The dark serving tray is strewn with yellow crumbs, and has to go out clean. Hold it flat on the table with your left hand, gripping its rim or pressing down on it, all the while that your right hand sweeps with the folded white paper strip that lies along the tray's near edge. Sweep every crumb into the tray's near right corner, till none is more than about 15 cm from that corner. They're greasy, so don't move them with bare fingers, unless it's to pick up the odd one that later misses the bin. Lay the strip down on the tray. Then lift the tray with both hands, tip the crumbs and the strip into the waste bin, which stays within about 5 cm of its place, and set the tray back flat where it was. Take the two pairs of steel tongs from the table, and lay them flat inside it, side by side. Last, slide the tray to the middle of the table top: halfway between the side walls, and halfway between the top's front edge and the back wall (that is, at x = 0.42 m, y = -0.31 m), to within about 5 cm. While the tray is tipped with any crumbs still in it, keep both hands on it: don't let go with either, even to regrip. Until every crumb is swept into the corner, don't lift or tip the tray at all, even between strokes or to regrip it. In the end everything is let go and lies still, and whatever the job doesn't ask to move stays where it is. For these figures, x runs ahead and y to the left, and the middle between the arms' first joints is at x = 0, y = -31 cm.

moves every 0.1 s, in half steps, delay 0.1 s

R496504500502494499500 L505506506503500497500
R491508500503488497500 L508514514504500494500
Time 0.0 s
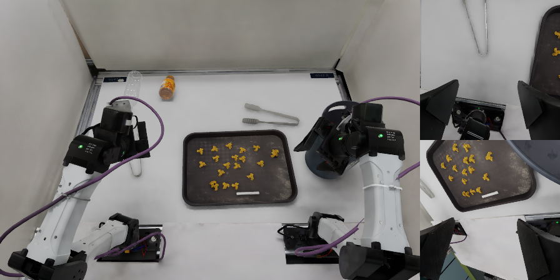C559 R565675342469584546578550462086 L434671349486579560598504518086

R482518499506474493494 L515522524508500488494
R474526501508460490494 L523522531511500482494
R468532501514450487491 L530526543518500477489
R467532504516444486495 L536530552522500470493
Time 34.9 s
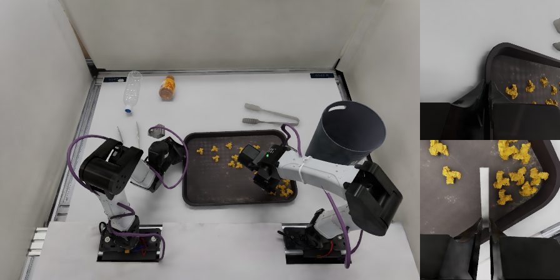C559 R542721337524592531580500441008 L468728383530544585578438505007

R505504498 L501510497
R504502498 L501510497
L501508497
L501508497
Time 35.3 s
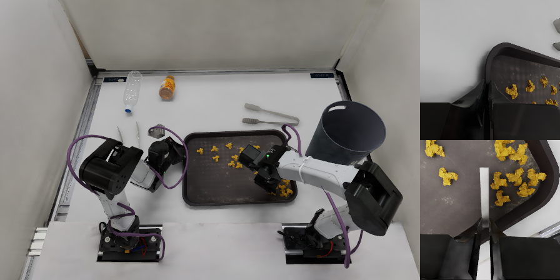C559 R543721337525592531580499440008 L468728383530544585578438505007

L501510497
L501510497
R484500507501492502494 L501510497
R471500513502486504494 L501508497
R442500528501476508494 L501508497
R418500541503466512494 L501508497
R411496547504466514494 L501508497
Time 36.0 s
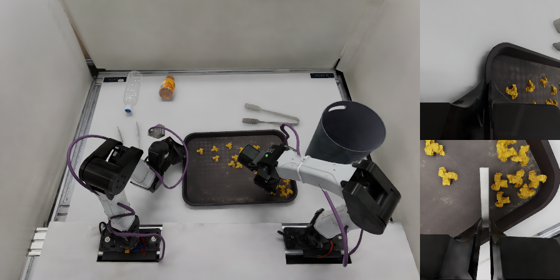C559 R541723338524592531583496445008 L468728383530544585578438505007

R398492550505462520494 L501510497
R390492547503458521494 L501510497
R394492541501458522494 L501510497
R387492542501456522494 L501508497
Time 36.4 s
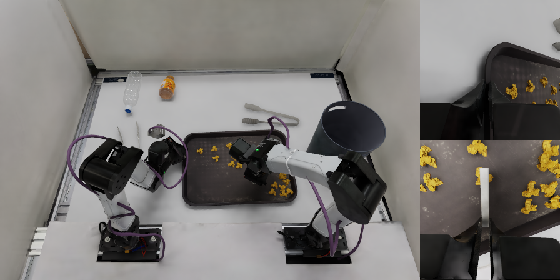C559 R531723346515592535591501458008 L468728383530544585578438505007

R385492541501454522494 L501510497
R388490539501458522494 L501510497
R385492541502456523494 L501508497
R382490540502454523494 L501510497
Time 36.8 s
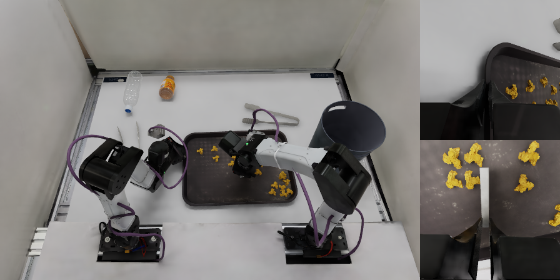C559 R521723351505593536596505474008 L468728383530544585578438505007

R387490538502456523494 L501508497
R382488540502454523494 L501508497
R380488541502452523494 L501508497
R387488538502456523494 L501510497
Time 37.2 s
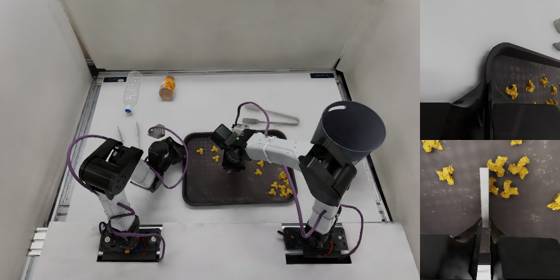C559 R509724357494593536599510491008 L468728383530544585578438505007

R384488539502454523494 L501510497
R384488539502454523494 L501510497
R389486537502456523494 L501508497
R386486540503456525494 L501508497
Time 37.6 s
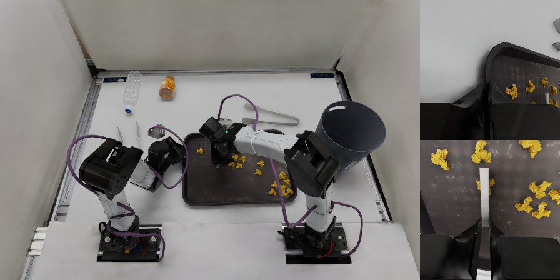C559 R497724363483593533598516508008 L468728383530544585578438505007

R386486538503454525494 L501510497
R391484536503456525494 L501510497
R399504530502460523494 L501510497
R412522524502464523494 L501508497
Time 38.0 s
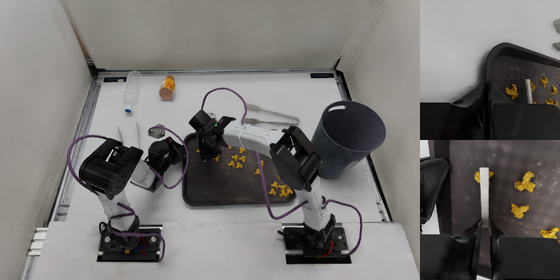C559 R486725368472591529595521525008 L468728383530544585578438505007

R430526516503474521494 L501510497
R446522511502482519494 L501508497
R459510507504490518494 L501508497
R469508505506496517494 L501508497
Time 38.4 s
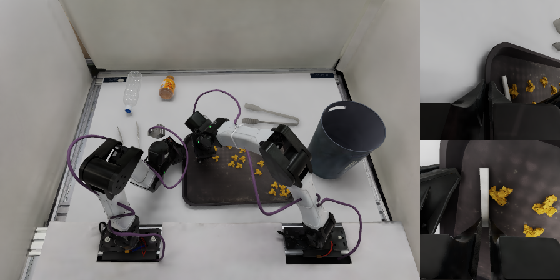C559 R482730369468591526592524531008 L468728383530544585578438505007

R485506496504500514494 L501510497
R500500489502504510494 L501510497
R531498475501512506494 L501508497
R555498462500520500494 L501508497
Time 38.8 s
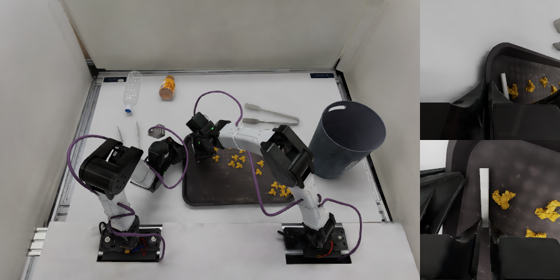C559 R482730369464588530591527531008 L468728383530544585578438505007

R554498465498518496494 L501510497
R560500467499522494494 L501508497
R559502469501524493494 L501510497
R554502469501522493494 L501510497
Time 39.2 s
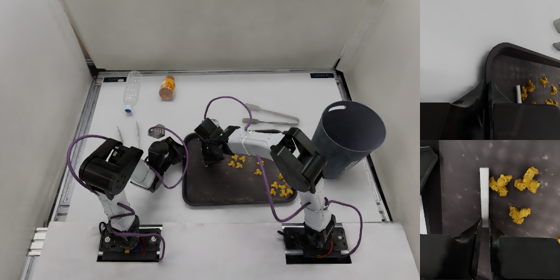C559 R492731364470590533595524522008 L468728383530544585578438505007

R563502465501524488494 L501508497
R567502463501526488494 L501508497
R561502466501524488494 L501510497
R568502461500526485494 L501510497
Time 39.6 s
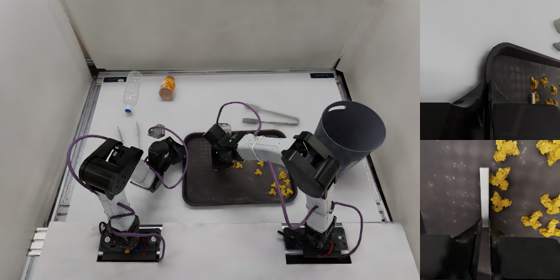C559 R503731359479590537598518511008 L468728383530544585578438505007

R569502458500526485494 L501510497
R559502460498522486494 L501510497
R567500454497524484494 L501508497
R571500453497526484494 L501508497
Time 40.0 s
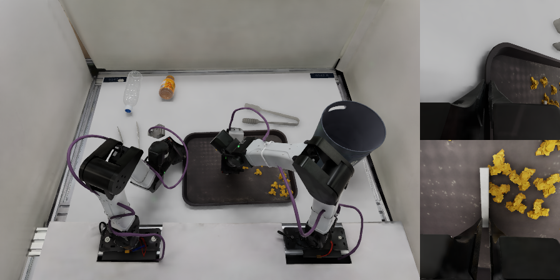C559 R512731355490591539599511499008 L468728383530544585578438505007

R560500458498522486494 L501508497
R569500454498524486494 L501510497
R571500453496526486494 L501508497
R560498458498524490494 L501508497
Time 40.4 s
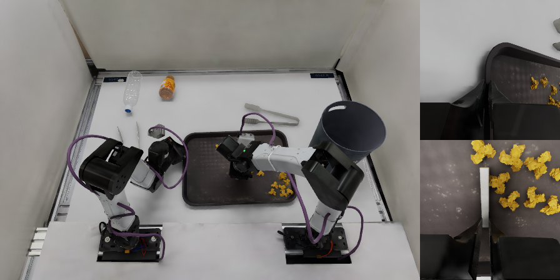C559 R521731350500592540599505488008 L468728383530544585578438505007

R567498454498526490494 L501510497
R569498454499528492494 L501510497
R555498462500522496494 L501508497
R563498459498524496494 L501508497
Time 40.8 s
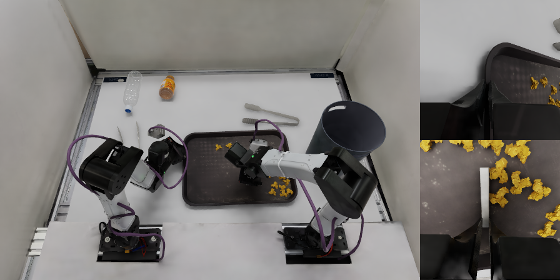C559 R532731344510592538597500476008 L468728383530544585578438505007

R563498460499524498494 L501508497
R571498457500526500494 L501510497
R576496455500528500494 L501510497
R561498466500524500494 L501508497
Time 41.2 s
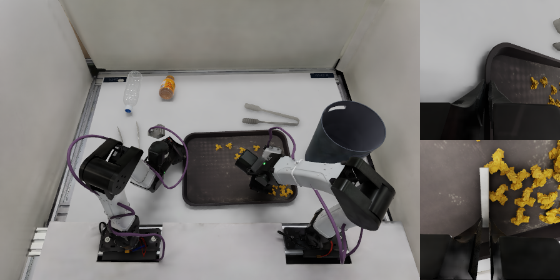C559 R542731337514592537594499467008 L468728383530544585578438505007

R546496475500520500494 L501510497
R511486495500514500494 L501510497
R487474510499508498494 L501508497
R470452522 L501508497
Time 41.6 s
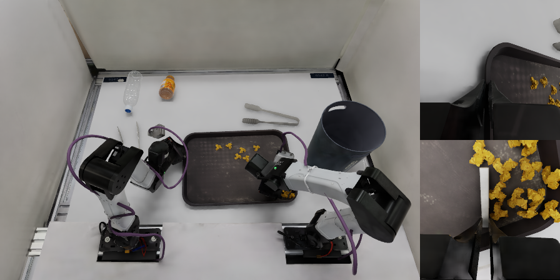C559 R547730334517592535592498460008 L468728383530544585578438505007

R458430532 L501510497
R464442527 L501510497
R482466513 L501508497
R497490499 L501508497
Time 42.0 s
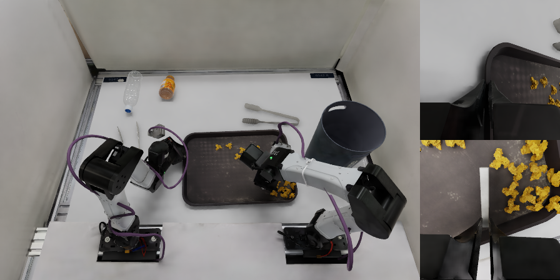C559 R542722339516592536591500459008 L468728383530544585578438505007

R497496499 L501508497
R493496503 L501508497
R490496507 L501510497
R488494508 L501508497
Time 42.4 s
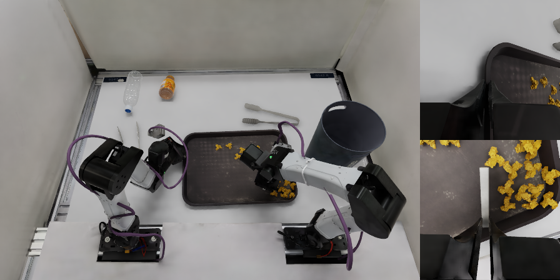C559 R543722338519592534591497459008 L468728383530544585578438505007

R491492509 L501508497
R492494506 L501510497
R496498502 L501510497
L501508497
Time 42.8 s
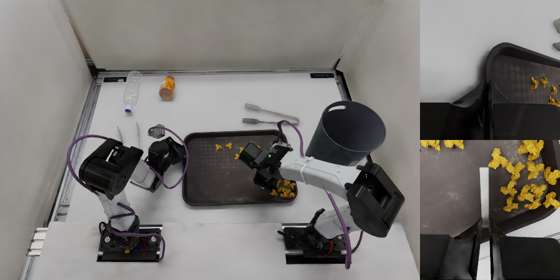C559 R542721339518592535591498458008 L468728383530544585578438505007

L501508497
R483500512502500504494 L501510497
R469500523502500505494 L501510497
R446500540503502507494 L501508497
R431502551505502511494 L501510497
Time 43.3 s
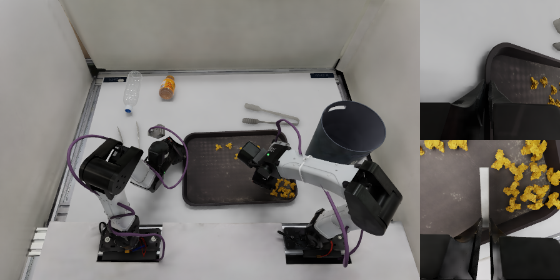C559 R539721341518592535590498457008 L468728383530544585578438505007

R421502558507502515494 L501510497
R416502557507502516494 L501508497
R414502556507500516494 L501508497
R410502558507500516494 L501510497
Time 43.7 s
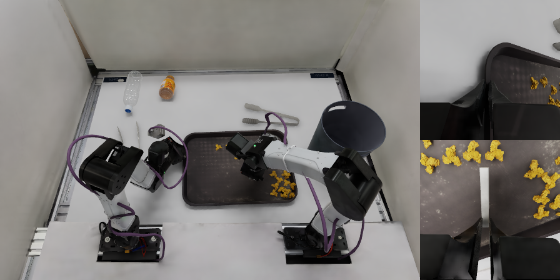C559 R528722350515592537590503456008 L468728383530544585578438505007

R434502539504500514494 L501510497
R434502539504500514494 L501508497
R432502539504500514494 L501508497
R417502550505500515494 L501508497
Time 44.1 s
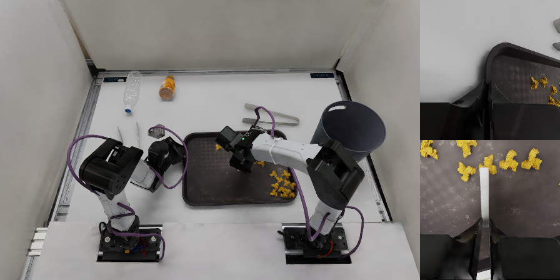C559 R519722358512591540589508455008 L468728383530544585578438505007

R433504537502500514494 L501510497
R433504537502500514494 L501510497
R431502538502500514494 L501510497
R415502549503500516494 L501508497
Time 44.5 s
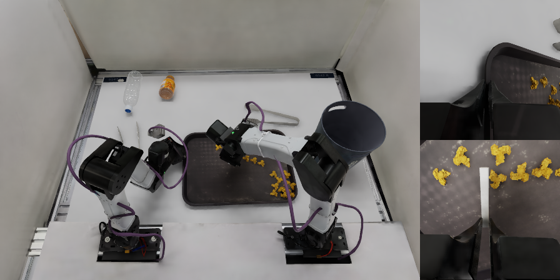C559 R510722365509590543588513454008 L468728383530544585578438505007

R433504532502498514494 L501508497
R433504532500498515494 L501510497
R432504533500498515494 L501510497
R413502546501498517494 L501508497
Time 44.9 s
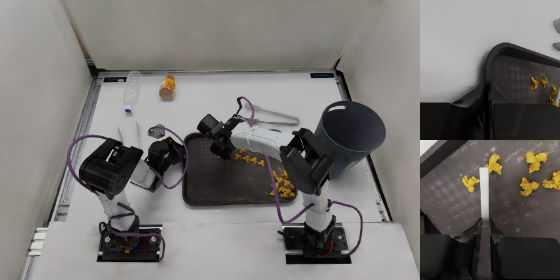C559 R501722373505589546587519454008 L468728383530544585578438505007

R433504530499498513494 L501508497
R445524520497498512494 L501508497
R451542513496496511494 L501510497
R459546507496496511494 L501510497
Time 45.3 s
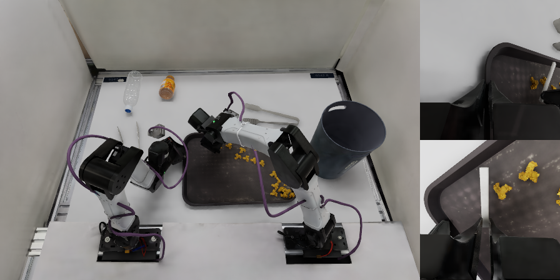C559 R493724379503588547586522454008 L468728383530544585578438505007

R468542501496496511494 L501508497
R480530494497496508494 L501508497
R486526489497496508494 L501508497
R504524480495494504494 L501510497
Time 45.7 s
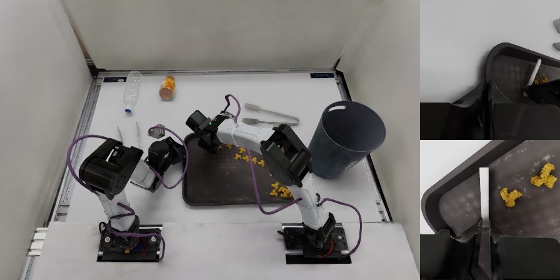C559 R491728380501588548586524454008 L468728383530544585578438505007

R521520473491494500494 L501510497
R546510466489494496494 L501508497
R567500459488492492494 L501508497
R570500455487492491494 L501510497
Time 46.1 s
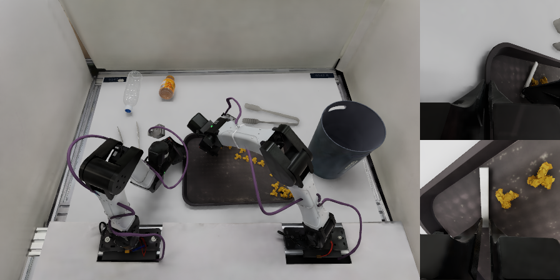C559 R494730378502588547586523454008 L468728383530544585578438505007

R578502449485494487494 L501508497
R582504448485496487494 L501510497
R574504449486496489494 L501510497
R579504442485500487494 L501508497
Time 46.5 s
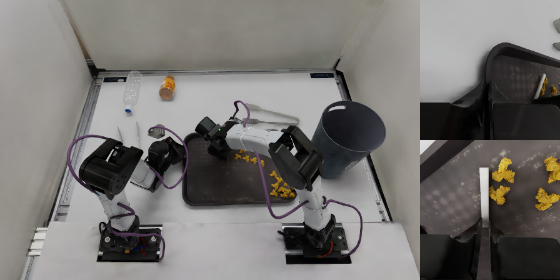C559 R504731372507590543587516454008 L468728383530544585578438505007

R581502437487502486494 L501508497
R574502440488502488494 L501510497
R578502430487508486494 L501508497
R575502427487512486494 L501510497
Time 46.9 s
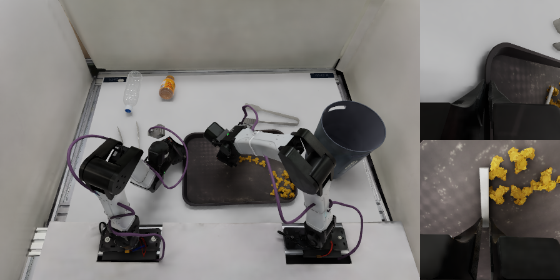C559 R512731365512591540587510452008 L468728383530544585578438505007

R566502433488512488494 L501510497
R571500424488516488494 L501508497
R568500417491516489494 L501508497
R560500423491514491494 L501508497
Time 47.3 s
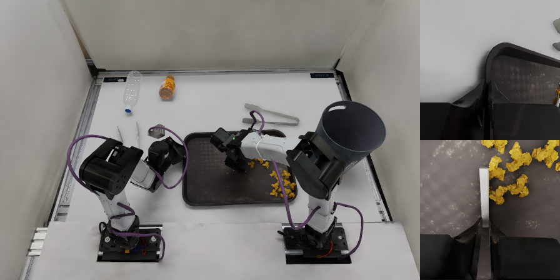C559 R520731357519591536584504446008 L468728383530544585578438505007

R561500416491516491494 L501508497
R558500415493520494494 L501510497
R549500429494516496494 L501510497
R550498425494518496494 L501508497
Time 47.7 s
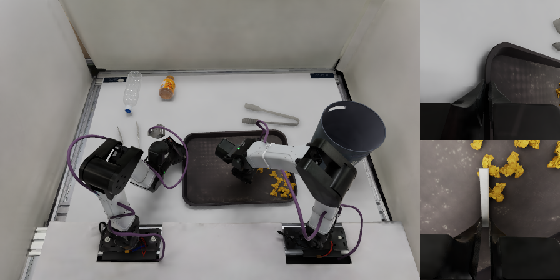C559 R527731347524591533580501440008 L468728383530544585578438505007

R548500426495518498494 L501508497
R546500427495518498494 L501510497
R543500435495514498494 L501510497
R521488469495512498494 L501510497
